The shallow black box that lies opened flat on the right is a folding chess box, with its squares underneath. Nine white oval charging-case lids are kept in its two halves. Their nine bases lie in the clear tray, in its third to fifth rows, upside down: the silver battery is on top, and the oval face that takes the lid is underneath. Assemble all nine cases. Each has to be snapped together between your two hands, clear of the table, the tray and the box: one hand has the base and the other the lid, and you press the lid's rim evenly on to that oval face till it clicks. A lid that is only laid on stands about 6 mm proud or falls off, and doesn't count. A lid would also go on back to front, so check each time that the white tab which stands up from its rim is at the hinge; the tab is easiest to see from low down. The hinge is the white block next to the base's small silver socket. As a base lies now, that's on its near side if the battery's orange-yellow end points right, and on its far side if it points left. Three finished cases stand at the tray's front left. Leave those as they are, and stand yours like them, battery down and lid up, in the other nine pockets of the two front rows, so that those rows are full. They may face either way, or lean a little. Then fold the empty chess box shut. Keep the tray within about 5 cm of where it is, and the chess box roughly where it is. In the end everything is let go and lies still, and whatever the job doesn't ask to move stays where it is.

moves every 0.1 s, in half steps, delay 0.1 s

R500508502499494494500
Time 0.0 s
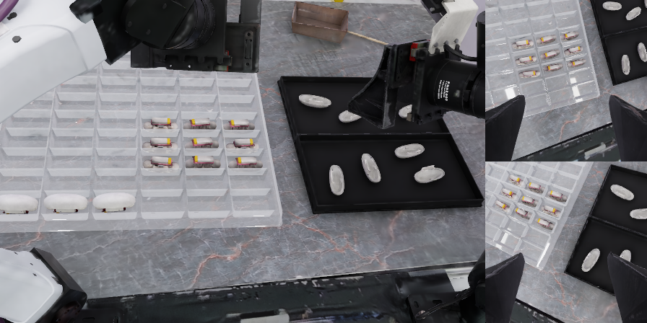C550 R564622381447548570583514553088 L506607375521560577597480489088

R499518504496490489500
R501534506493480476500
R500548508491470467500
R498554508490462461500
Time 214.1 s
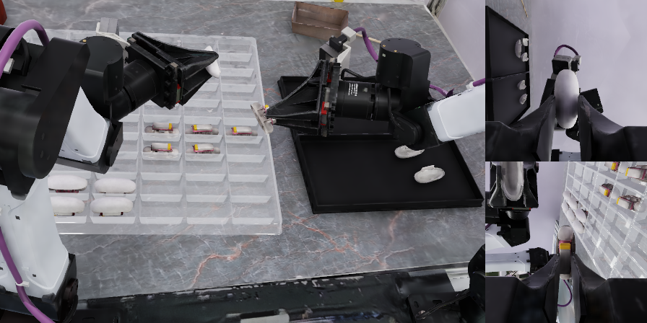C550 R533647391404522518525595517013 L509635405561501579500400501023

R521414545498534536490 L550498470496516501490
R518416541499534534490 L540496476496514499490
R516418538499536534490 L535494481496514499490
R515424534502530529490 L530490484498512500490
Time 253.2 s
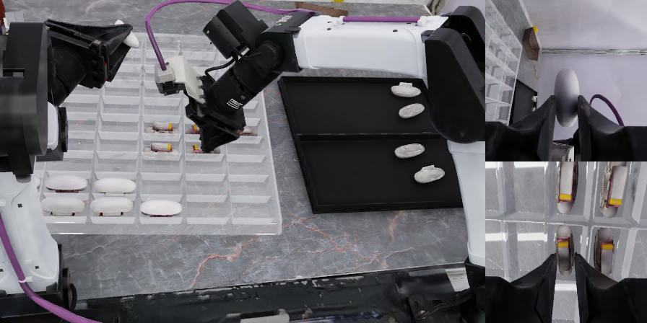C550 R510675396447585492485500599020 L475637416532502595500400502023

R500506492
R500500492
R500498492
R500498492
R500500492
R500500492
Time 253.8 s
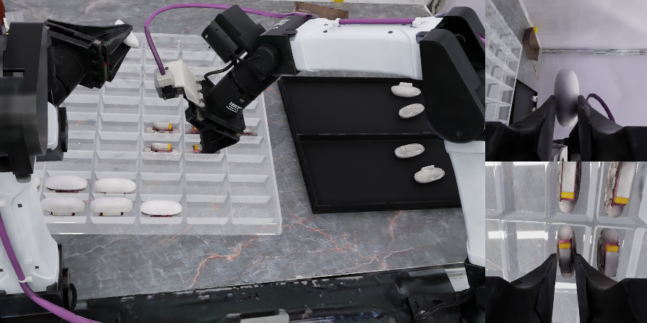C550 R510676395448585491485501599020 L475637416532502595500400502023

R499500494
R499498496
R499498496
R499498496
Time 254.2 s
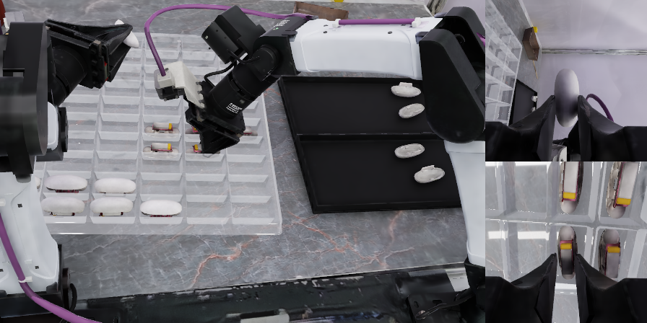C550 R510676395448585490484501599020 L475637416532502595500400502023

R501498496
R501496496
R501496496
R501496496
R501496496
R501496496
R501496496
R501496496
R501496496
R501496496
R501496496
R501496496
R501496496
R500498498
R501494496
R501492496
R501492496
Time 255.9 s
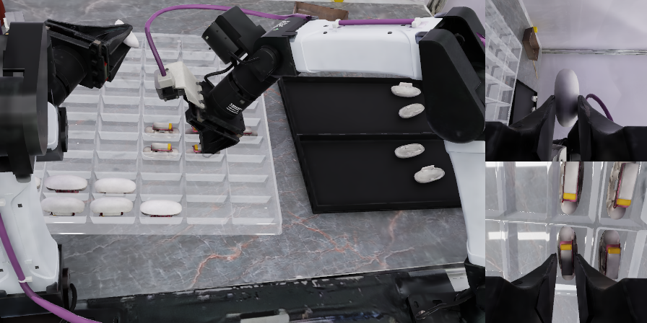C550 R510677395447584490484502599020 L475637416532502595500400502023

R500492500
R500492500
R500494502
R500494502502500500481
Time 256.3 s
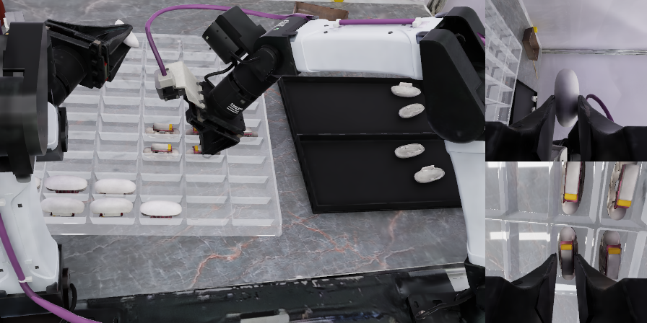C550 R510676394447584489483502599020 L475637416532502595500400502023

R500494502502500500481
R499494506504502499487
R498494508504502499487
R498494508504502499487
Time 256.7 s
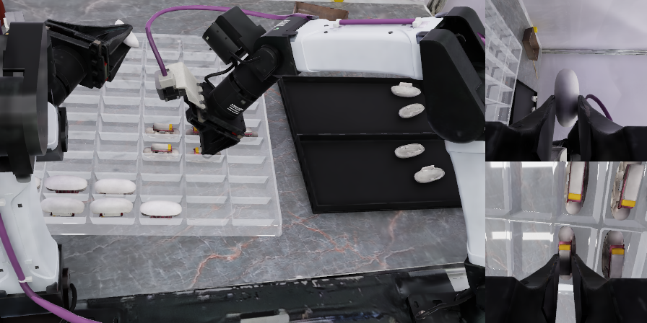C550 R510676394447584488483504598014 L475637416532502595500400502023

R496484509
R494474511
R493456513
R491440512
R489424514505502503490
R488412516507500504490
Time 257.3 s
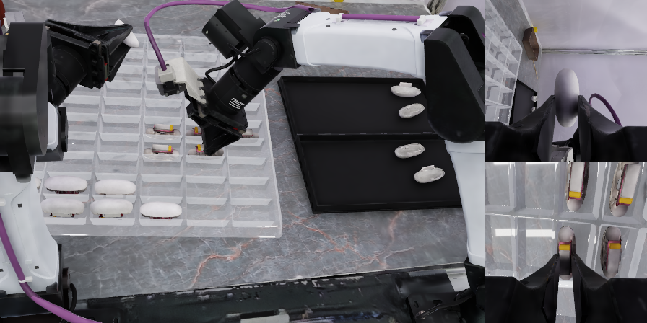C550 R511673393449585486483506598014 L475637416532502595500400502023

R488414516502506509490
R488424516497510512490 L502500498
R493424513486520517490
R492416517476528524490 L504500499
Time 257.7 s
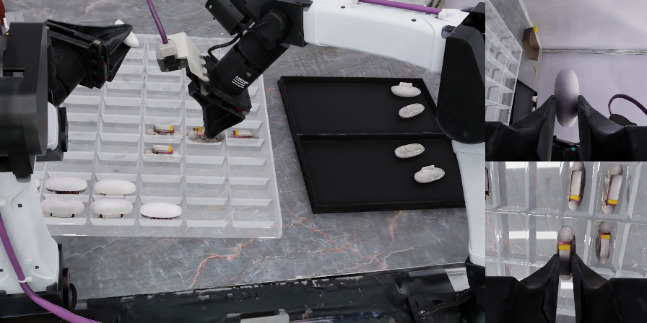C550 R510663393448584487484506599014 L475637416532502595500400502023

R497420522471534531490 L507500497
R504426529470538534490 L509500496500502500490
R510442531470538536490 L511500496500504500490
R511464525468538536490 L511500494
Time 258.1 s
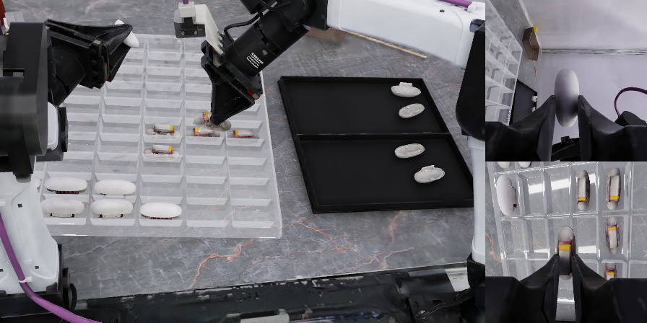C550 R512653392439577483497519598014 L475637416532502595500400502023

R507478526468536536490 L516500493
R504480529470536536490 L518500492500506500490
R493478533483528531490 L518500492
R490472535485526532490 L521500490500506500490
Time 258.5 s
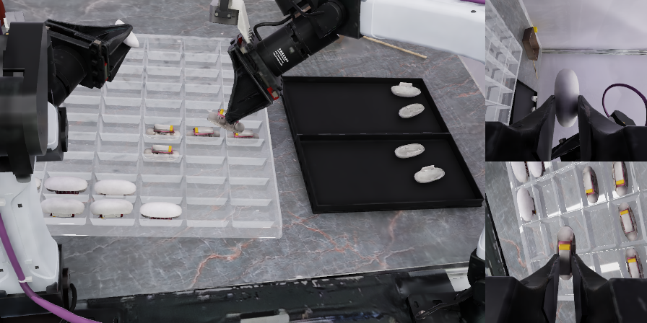C550 R517650391428567481512538592014 L475637416532502595500400502023

R490470535489524530490 L523500491500506500490
R497476532487524530490 L525500489500508500490
R501478535488524528490 L527500487500508500490
R500476537490522528490 L530498486500508500490
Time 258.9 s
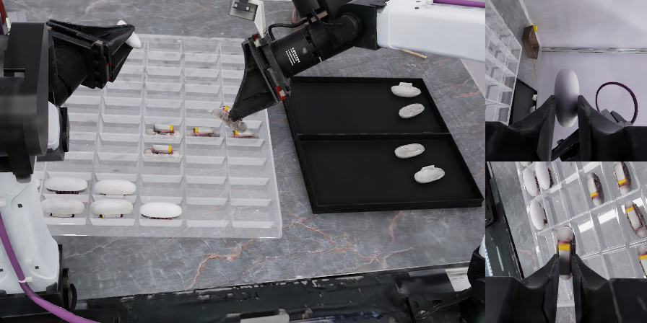C550 R519648391419557484519552583014 L476637416533502595500400502023

R500474537492522527490 L532498484500510500490
R499476534494520525490 L532498484500510500490
R495478534500514520490 L526498485500508500490
R491482533504510517490 L521498486500506500490
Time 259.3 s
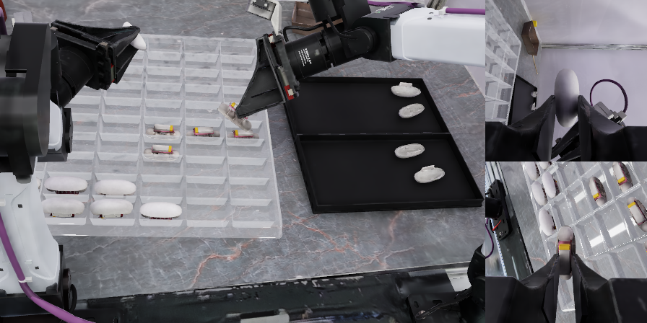C550 R521647391414550487523561576014 L478637416535502594500400502023

R489486532508506512490 L517498485
R491492531510504510490 L517496487
R494494529510504508490 L517496487
R494494529510504508490 L517494489
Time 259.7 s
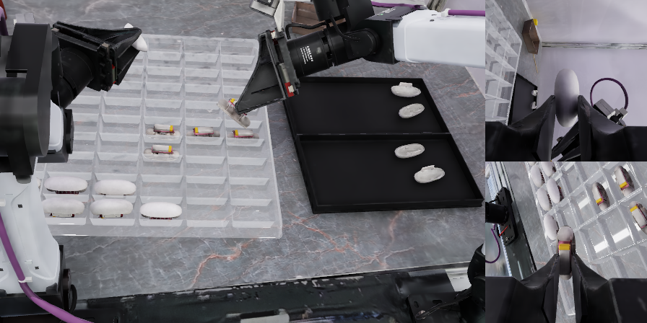C550 R520645392413547487523563574014 L479637415535502594500400503023

R496496528510504508490 L515494489
R495500522509502506490 L508494493
R497504514505502503490 L503496497
R497506505
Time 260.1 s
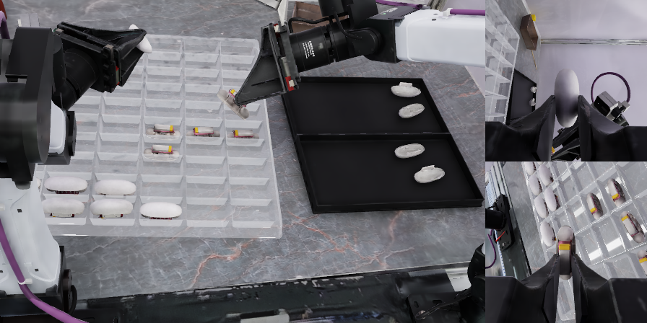C550 R520644395411544491522561576014 L481637414537502593500400502023

R498510500
R500510498
R500512498
R500510498
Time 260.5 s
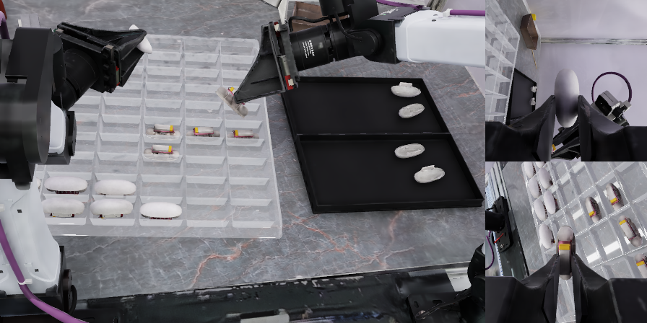C550 R519643396410543492521559577014 L481637414537502593500400502023

R500508500
R500508500
R502508500
R502508500
R502506500
R500504500
hold
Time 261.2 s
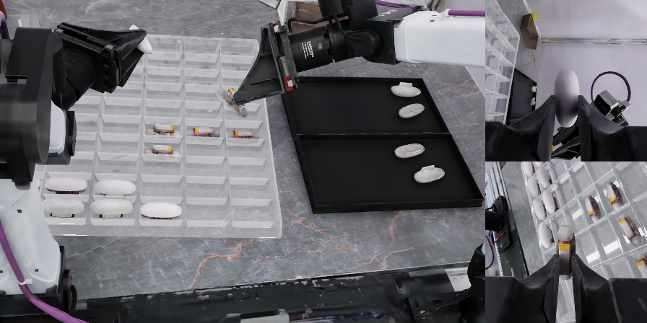C550 R519644395410543492522560577014 L481637414537502593500400502023

R510498502489510506490 L513498495500504500490
R520490502479520514490 L529498488500510500490
R528484504469528522490 L545498483500514500490
R528458510471532531490 L552500478500516500490
R521426515477532540490 L554502477500518500490
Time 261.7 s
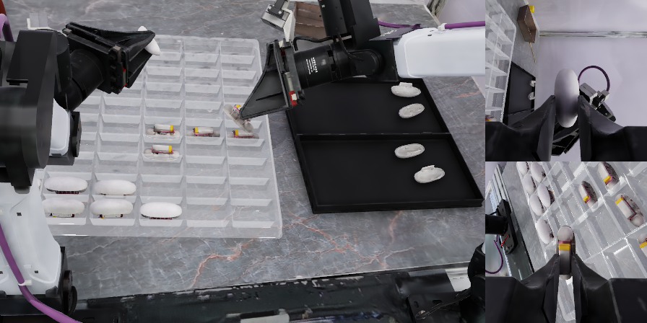C550 R524651394410543494530571564014 L485636412541502591500400502023

R515408516480532545490 L554502477498518500490
R515408514480532545490 L558500476500518500490
R517416514478532544490 L561498474500518500490
R520420512479532542490 L565500473500520500490
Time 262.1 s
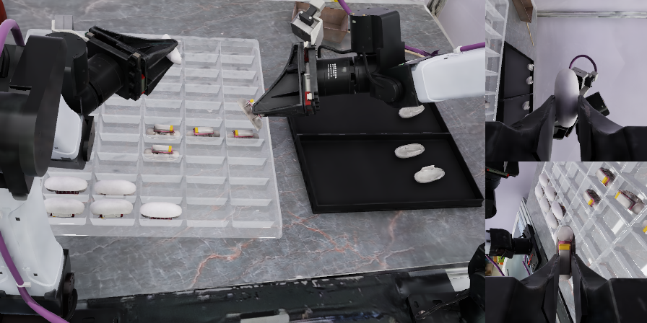C550 R528648395405532506531584545014 L495636409550501586500400502023

R521422515479534542490 L565500473498520500490
R522420519479536540490 L569500474498520500490
R524418522481538541490 L571500473498522500490
R526418522481540541490 L573498473500522500490
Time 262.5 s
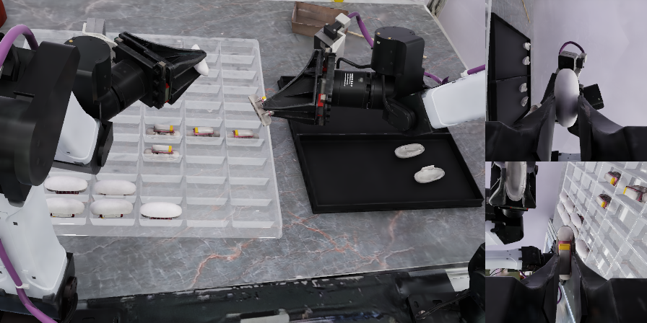C550 R532646395404521516525594523014 L506635404560502580500400502023

R528422522481540539490 L569496476500522500490
R520428521491532533490 L548496486500516500490
R518430520491530531490 L541494492502514500490
R516434520494528529490 L535492497502512500490
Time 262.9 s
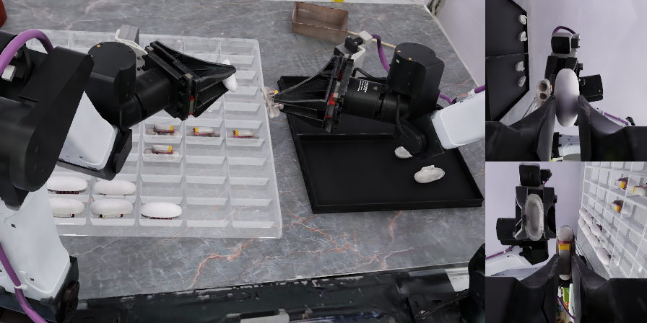C550 R535642396405514529516599505014 L516636399569502572501400503023

R515440514494528525490 L537490500502512500490
R506444510497524524490 L536494502502512500490
R497446505502520521490 L530496504502512500490
R491448502504514517490 L521500507500508500490
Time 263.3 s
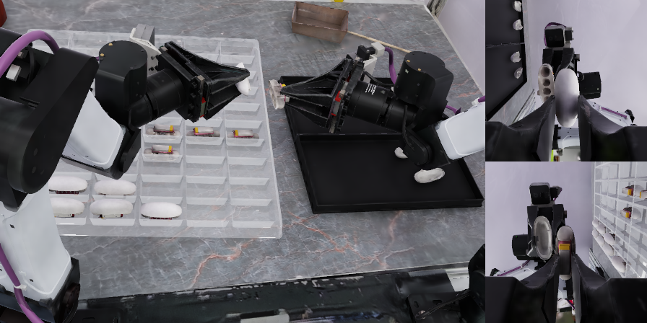C550 R537640397408510539509599495014 L521634397574501567500400502023

R489456496509510514490 L519506508
R491462496510508510490 L517510508
R491466496512506511490 L516512510
R491468496512504509490 L512514511
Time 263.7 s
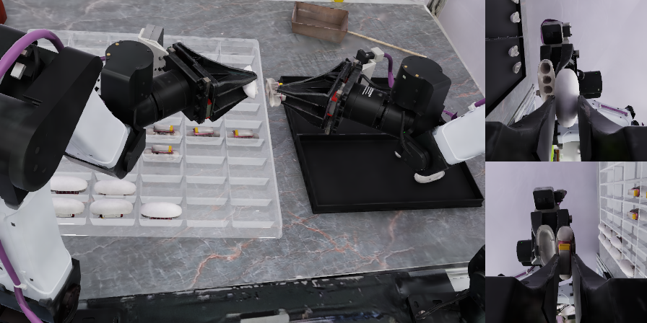C550 R536640397410509542506599492014 L524635395576502565501400502023

R493468496514504509490 L510510512
R493474496512504509490 L507508514
R493478496511504506490 L505506513
R494480499511504506490 L505504515
